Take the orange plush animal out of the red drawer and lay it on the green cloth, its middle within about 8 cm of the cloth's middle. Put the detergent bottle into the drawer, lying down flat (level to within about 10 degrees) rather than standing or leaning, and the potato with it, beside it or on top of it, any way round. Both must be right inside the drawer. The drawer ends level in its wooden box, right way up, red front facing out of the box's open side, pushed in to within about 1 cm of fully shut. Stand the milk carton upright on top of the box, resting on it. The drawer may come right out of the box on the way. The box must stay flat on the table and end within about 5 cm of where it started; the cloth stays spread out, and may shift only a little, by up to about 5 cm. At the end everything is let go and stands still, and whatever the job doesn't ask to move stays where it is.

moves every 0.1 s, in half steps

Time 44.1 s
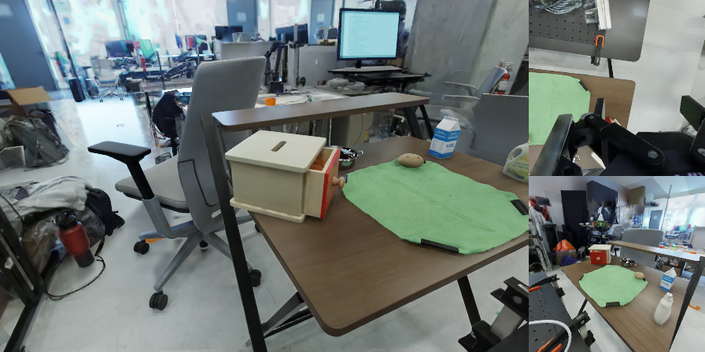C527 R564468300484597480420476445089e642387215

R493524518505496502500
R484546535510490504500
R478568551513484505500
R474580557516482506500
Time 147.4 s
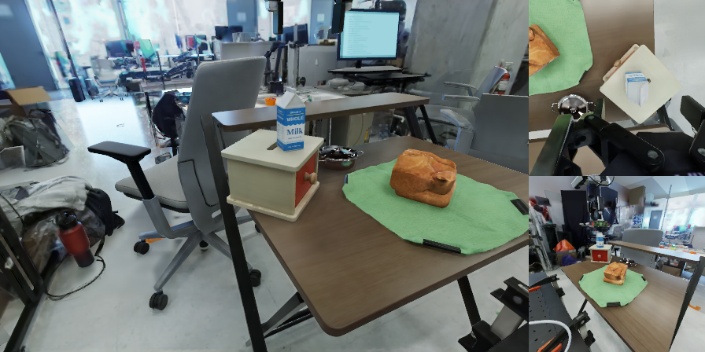C527 R517500357500600499405500470090e592405267

hold
hold
hold
hold
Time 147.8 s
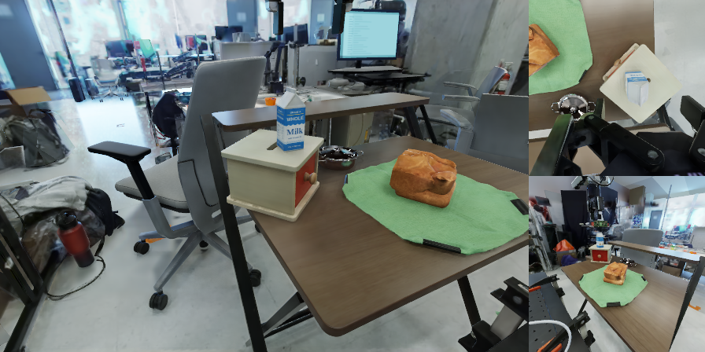C527 R517500357499600500404499470090e592405266

hold
hold
hold
hold
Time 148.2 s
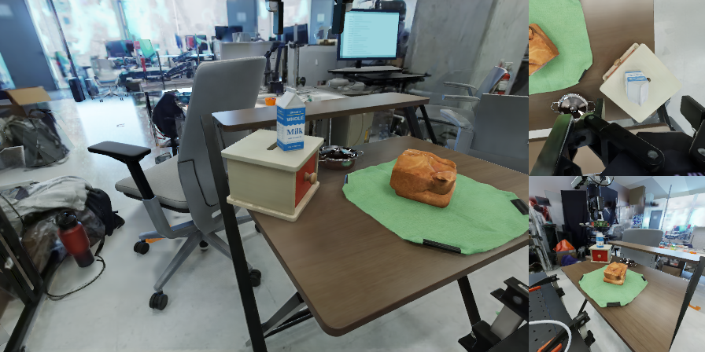C527 R517500357499600500404499470090e592405266

hold
hold
hold
hold
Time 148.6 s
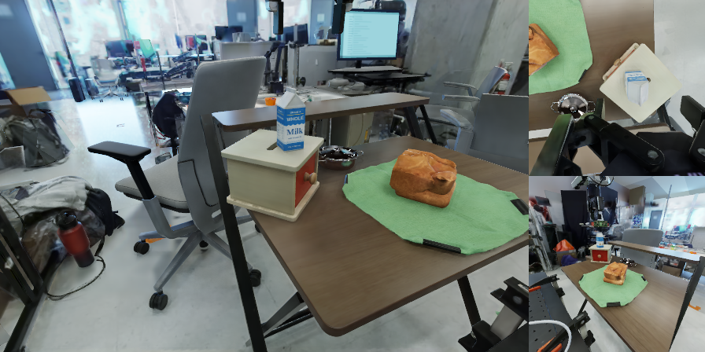C527 R517500357499600500404499470090e592405266

hold
hold
hold
hold
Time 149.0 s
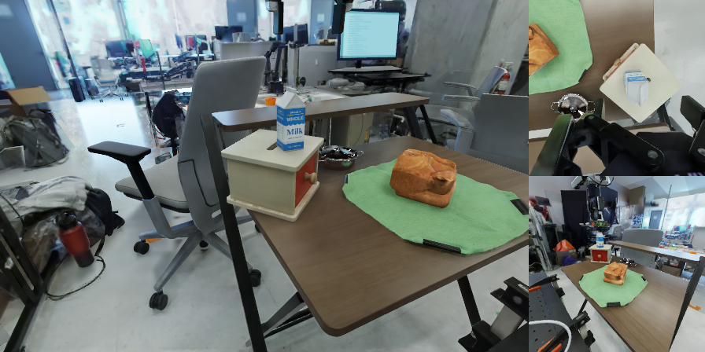C527 R517500357499600500404499470090e592405266

done
